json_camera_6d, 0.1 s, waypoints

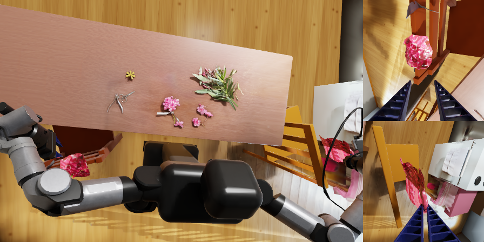R 804 159 982, 31 -19 93, 90 -25 -35, 9. L -527 130 908, -3 45 89, -27 -87 42, 45. Camera 1141, 16 6 -98
{"right": {"position": [0.804, 0.159, 0.982], "rotation": [-0.299, -0.949, -0.097, 0.904, -0.249, -0.349], "gripper": 0.009}, "left": {"position": [-0.527, 0.130, 0.908], "rotation": [-0.963, 0.228, -0.146, -0.269, -0.866, 0.422], "gripper": 0.045}}

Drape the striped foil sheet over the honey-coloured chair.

{"right": {"position": [0.781, 0.167, 1.005], "rotation": [-0.288, -0.952, -0.103, 0.901, -0.233, -0.367], "gripper": 0.000}, "left": {"position": [-0.527, 0.131, 0.908], "rotation": [-0.963, 0.226, -0.148, -0.268, -0.868, 0.417], "gripper": 0.045}}
